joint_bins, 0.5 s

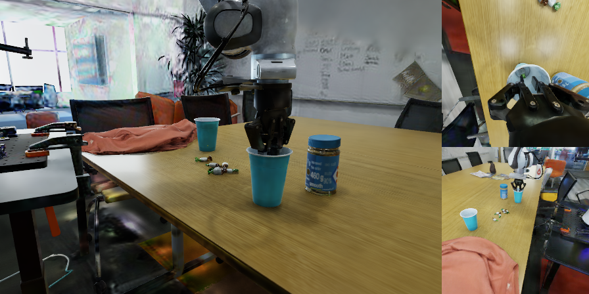R joints -15 46 -14 -104 18 150 39, 556 -300 94, 0 0 -100, 99 17 0, 27. Camera 158 -759 267, 50 83 -23, 86 -51 0

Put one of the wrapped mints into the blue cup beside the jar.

146 98 121 107 121 120 138 104
